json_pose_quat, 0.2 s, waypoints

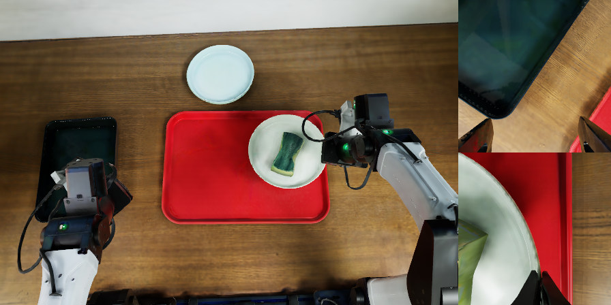R 335 -206 93, 31 24 -92, -9 -96 -28, 3. L 242 285 143, 49 19 -85, 60 -79 17, 60. Camera 21 21 916, 37 0 -93, -4 -100 -2
{"right": {"position": [0.335, -0.206, 0.093], "rotation": [0.133, -0.977, 0.068, -0.151], "gripper": 0.003}, "left": {"position": [0.242, 0.285, 0.143], "rotation": [0.006, -0.905, -0.327, -0.273], "gripper": 0.060}}

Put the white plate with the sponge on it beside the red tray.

{"right": {"position": [0.337, -0.242, 0.081], "rotation": [0.145, -0.978, 0.054, -0.136], "gripper": 0.000}, "left": {"position": [0.228, 0.312, 0.123], "rotation": [0.040, -0.856, -0.448, -0.255], "gripper": 0.059}}
